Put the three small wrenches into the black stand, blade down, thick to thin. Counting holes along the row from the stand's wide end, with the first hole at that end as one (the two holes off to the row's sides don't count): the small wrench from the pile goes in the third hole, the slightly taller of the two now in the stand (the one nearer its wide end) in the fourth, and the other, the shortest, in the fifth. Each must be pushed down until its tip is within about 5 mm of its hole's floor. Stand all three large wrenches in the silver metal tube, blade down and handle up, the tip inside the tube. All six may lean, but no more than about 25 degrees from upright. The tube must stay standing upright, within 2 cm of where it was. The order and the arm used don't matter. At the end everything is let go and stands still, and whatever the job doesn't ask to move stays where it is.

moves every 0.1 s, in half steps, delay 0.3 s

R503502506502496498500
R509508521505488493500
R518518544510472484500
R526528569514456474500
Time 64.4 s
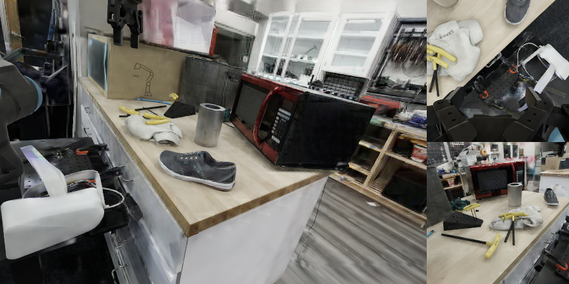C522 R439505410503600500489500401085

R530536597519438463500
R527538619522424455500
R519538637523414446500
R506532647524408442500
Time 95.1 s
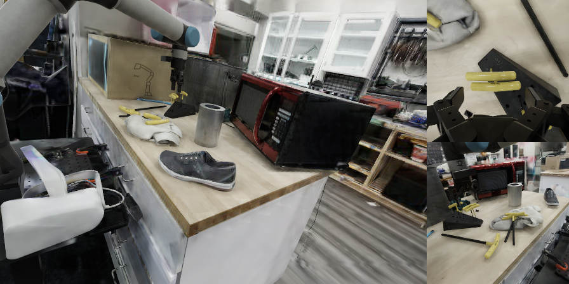C522 R459549524503600494454506589085

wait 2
R500516502500498500500
R505544503498494498500
R507560505498492498500
R505554503498492498500
R502540502
R498526500
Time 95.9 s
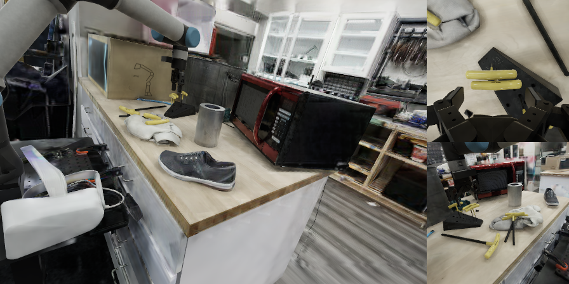C522 R460551524503600494453506588085

R496514501
R496510499
R496506499
R496502501
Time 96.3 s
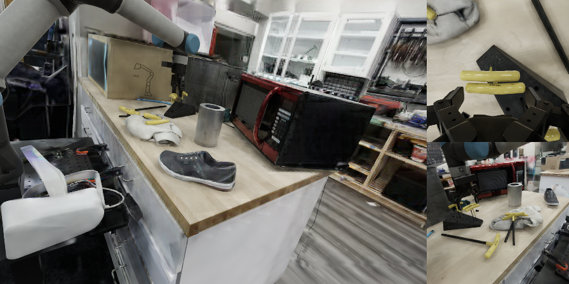C522 R461556525504600494452507587085

hold
hold
hold
hold
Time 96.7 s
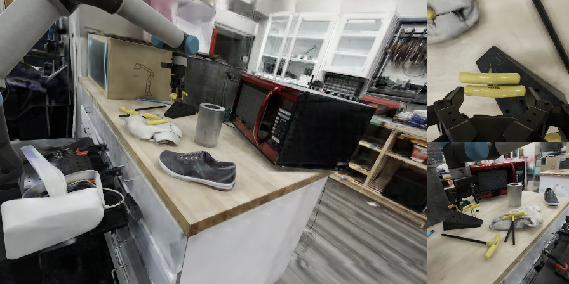C522 R461557525504600494451507587085

hold
R502498500500502500460
R502498500500502500460
R502498500500502500460
hold
R502486500500500500460
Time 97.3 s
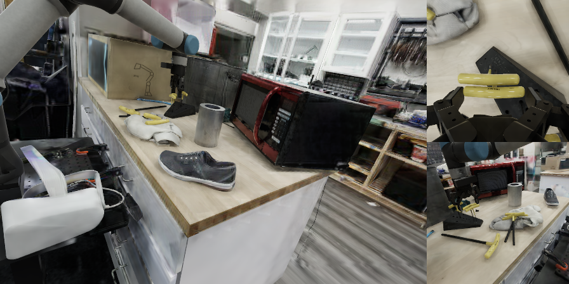C522 R460556525504600493451508587085

R500474502500500500460
R500460502500500500460
R501448504
R501446504
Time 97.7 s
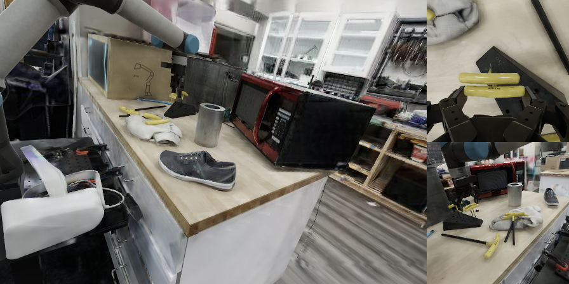C522 R460555525504600493452508587076

R499444504
R499446506502498500490
R499450508
R504452518504490501490
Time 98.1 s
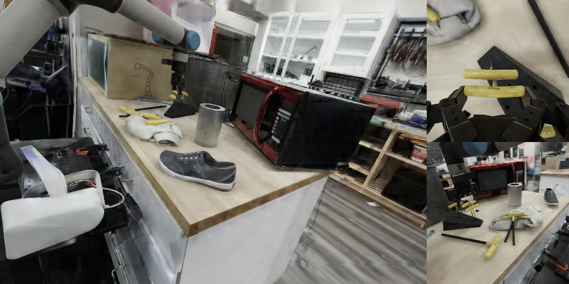C522 R461551525503600493452508587076

R508454527504484501490
R514456540506478503490
R517458548507472505490
R519460552507472505490
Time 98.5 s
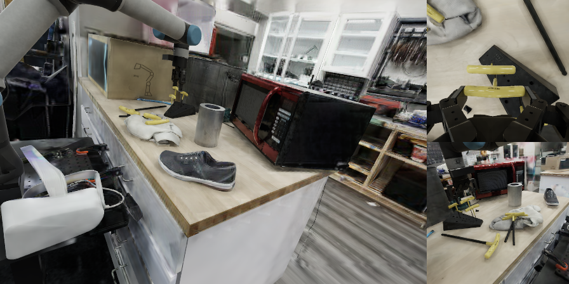C522 R461546526503600494450507586076

R520462554507470505490
R517468546505474505490
R513476537505480503490
R510484525502486502490
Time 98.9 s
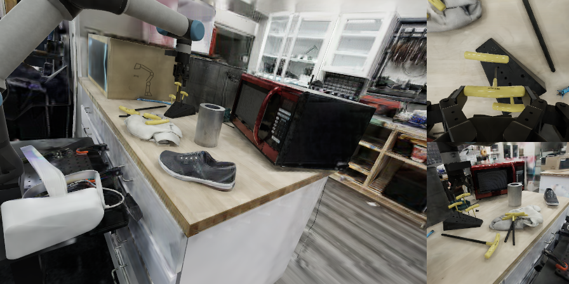C522 R463540533502600497440504580076

R506490515502492502490
R503496508
R501498504
hold
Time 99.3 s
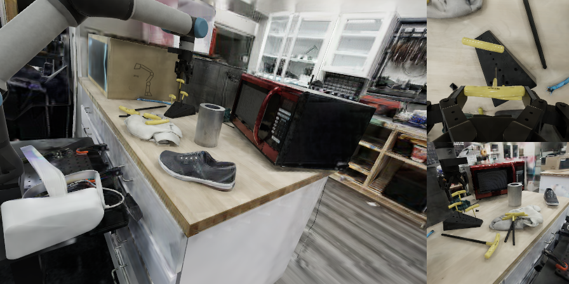C522 R465538536501600498435502576076

hold
hold
R503520506502500498490
R504556514505500491490
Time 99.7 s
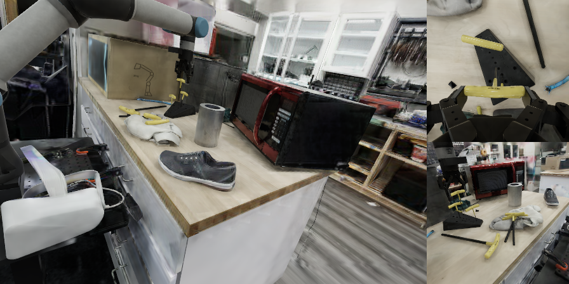C522 R465538537500600499434501575076

R504576516507502489490
R502568514507502491490
R499548508505502493490
R499524504
R496508503
hold
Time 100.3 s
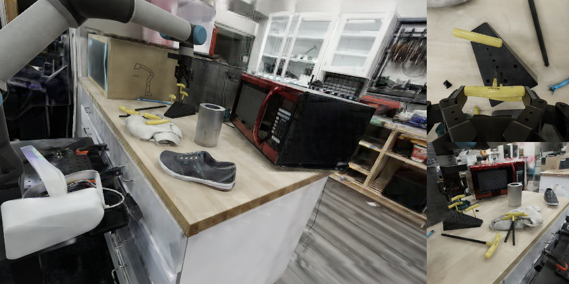C522 R466547539504600501435502576076

R496494501
R498492498
R498492498
R500494498
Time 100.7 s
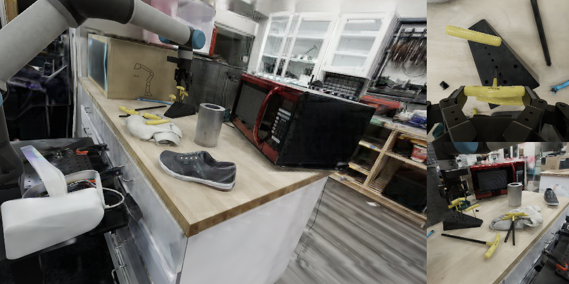C522 R466548539504600502435502576076

hold
hold
hold
hold
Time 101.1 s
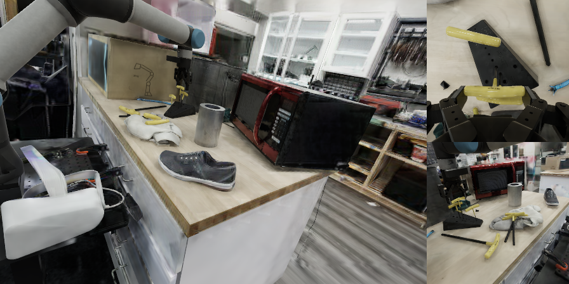C522 R465547539505600502435502576076

hold
R500504500
R500506500
R500508502
R500510502
R500512502
R500516500
R500520500
R500522500
R500526500
R500528500
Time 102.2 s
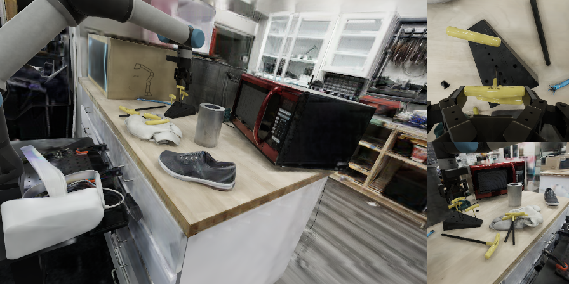C522 R465547539505600502435502576076

R500530500
R500526500
R500526500
R500526500
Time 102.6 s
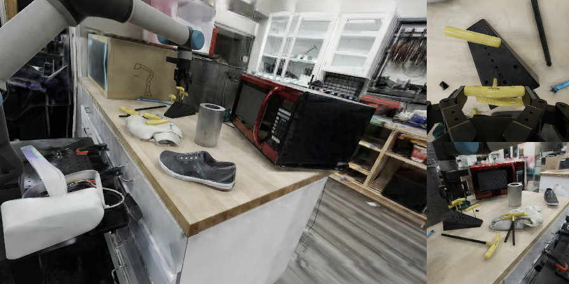C522 R465549539505600502435502576076

R500526500
R500526500
R500524500
R500522500
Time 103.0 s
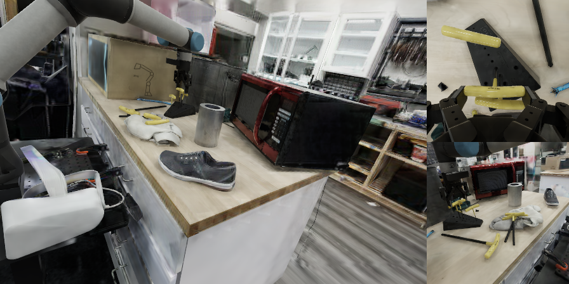C522 R465551539505600502435502576076

R500522500
R500522500
R500522500
R500522500
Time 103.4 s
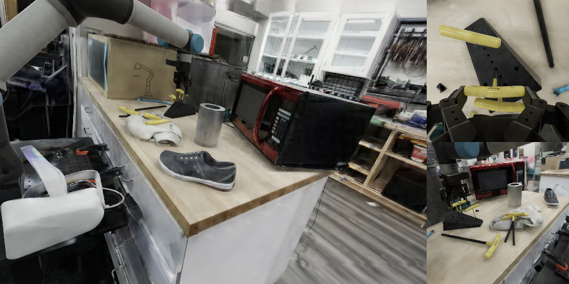C522 R465552539505600502435502576076

R500520500
R500518500
R500518500
R500520500
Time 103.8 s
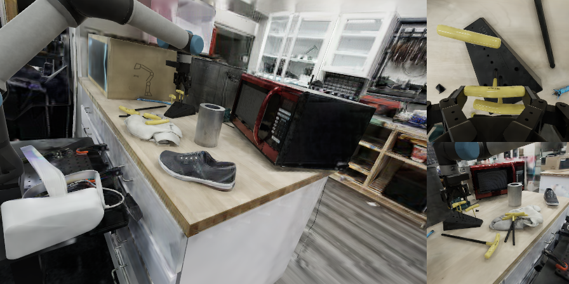C522 R465553539505600502435502576076

R500520500
R500516500
R500512500
R500510500
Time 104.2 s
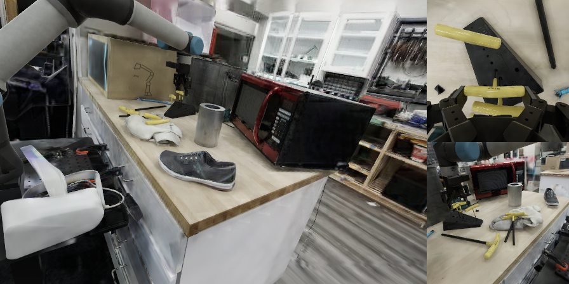C522 R465555539505600502435502576076

R500508500
R500506500
R500504500
R500504500
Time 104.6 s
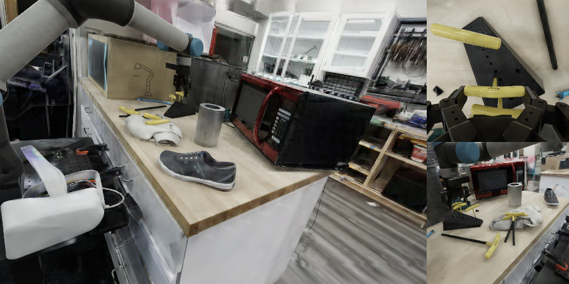C522 R465556539505600502435502576076

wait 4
R500504500498500500514
R500504500498500500509
R500502500498500500509
R500502498500500500509
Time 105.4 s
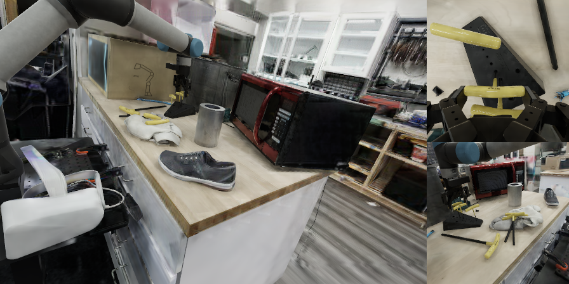C522 R465556539505600502435502576076

R500496498500500500508
R500490500
R498468500
R498450500
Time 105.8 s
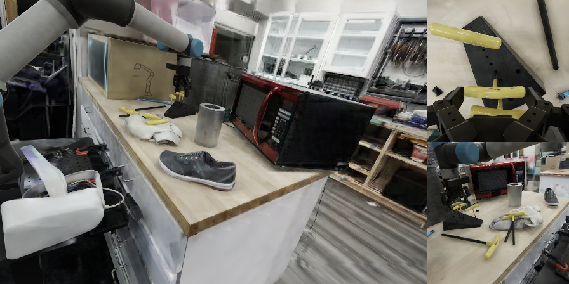C522 R465557539505600502435502576085

R498440500
R498434500
R500444500
R500456502
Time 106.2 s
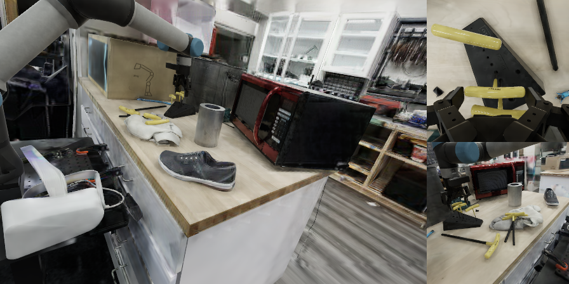C522 R465555538505600501435502576085

R500468502
R500476502
R500478502
R500480502
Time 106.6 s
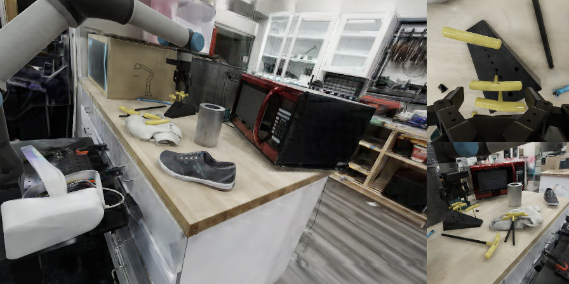C522 R465550538505600501435502576085

R500482502
R500486500
R498492500
hold
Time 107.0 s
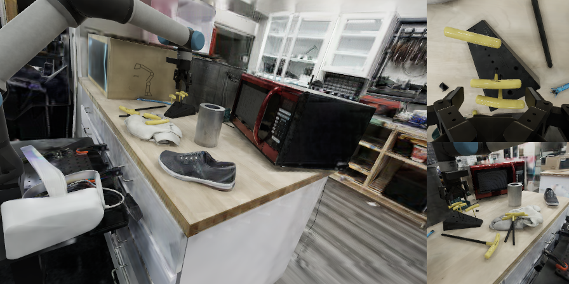C522 R465548539505600502435502576085

hold
R500504500
R500506500
R500506500
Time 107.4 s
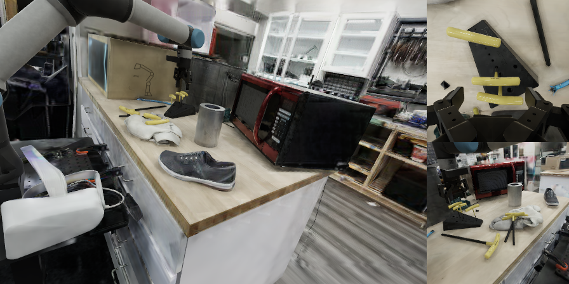C522 R465547539505600502435502576085

R500506500
R500506500
R500506500
R500506500
R500506500
R500506500
R500504500
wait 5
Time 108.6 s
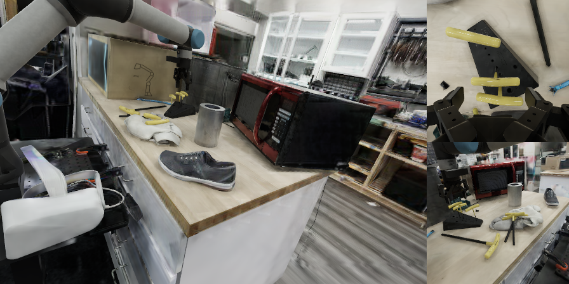C522 R465548539505600502435502576085

R489502479496508501500
R464506430488526500500
R439512381480544499500
R433508368479548497500
R445504393483538496500
R463498426490526497500
R480494458496514499500
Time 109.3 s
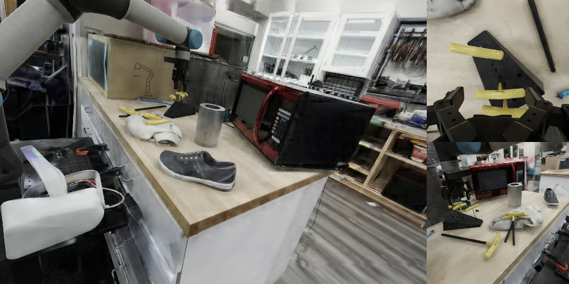C522 R461550530504600495444506583085

R489492479498506498500
R495490491
R499490494
R500490498
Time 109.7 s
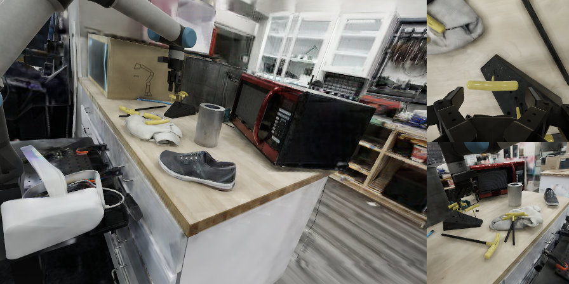C522 R456551522504599490453511588085

R500492500
R500496500
hold
hold
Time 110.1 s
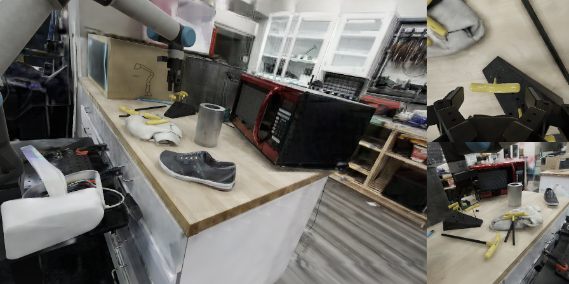C522 R456550521505599490453511588085

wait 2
R502518500
R504548497
R503562495
R503558495
R503544495
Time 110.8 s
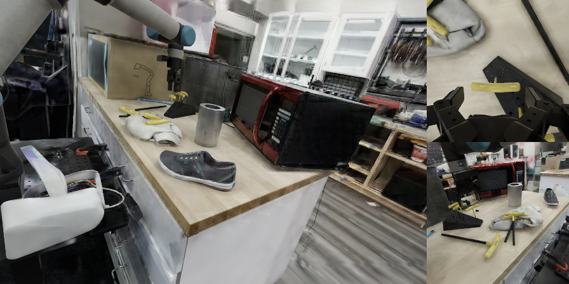C522 R456551521505599490453511588085

R504530497
R504520497
R504514497
R504508497
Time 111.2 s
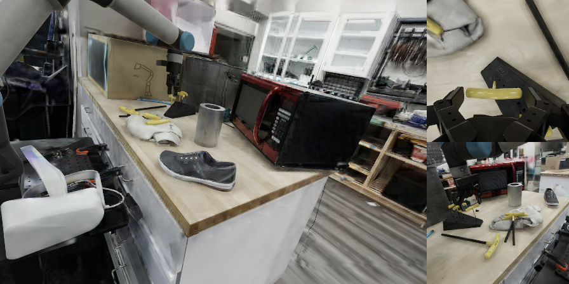C522 R456555520505599491453511588085

hold
hold
R500496502
R498494502
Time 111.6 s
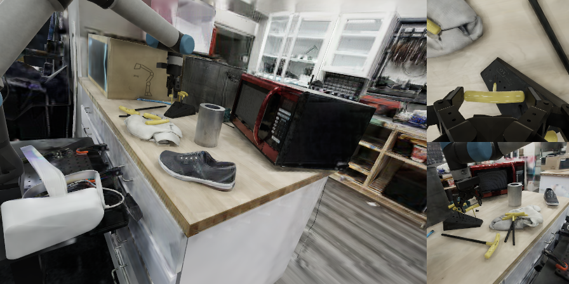C522 R456558520505599490453511588085

R498494502
R498494502
R498496502
hold
hold
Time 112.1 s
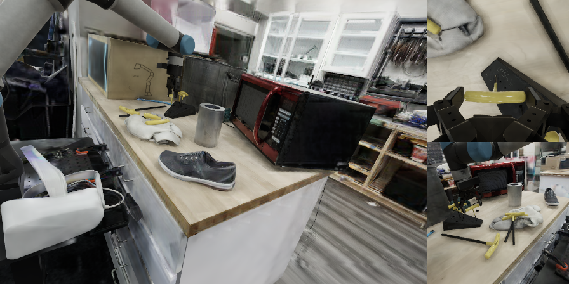C522 R456558520505599490453511588085

hold
R500498500500498500460
R500498500500498500460
R500498500500498500460
hold
R498482500500500500460
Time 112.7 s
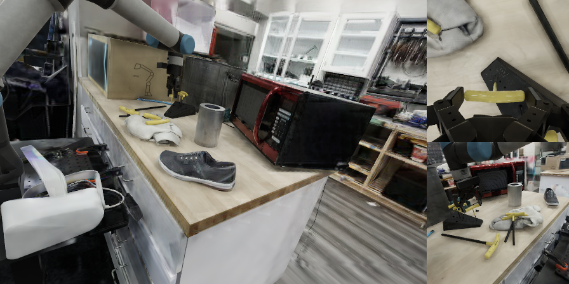C522 R456557520505599490453511588085

R498470502500500500460
R496458503500500500460
R497448505
R497448505
